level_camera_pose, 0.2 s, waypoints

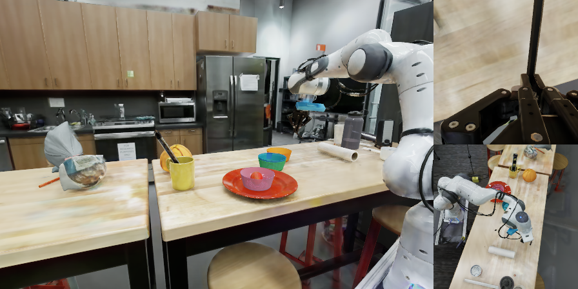R 440 213 1162, -9 98 20, -100 -9 1, 9. Camera 330, 0 24 97, 100 1 0
R610553541491598520400491501009

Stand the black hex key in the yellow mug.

R601554537485597517401486492000
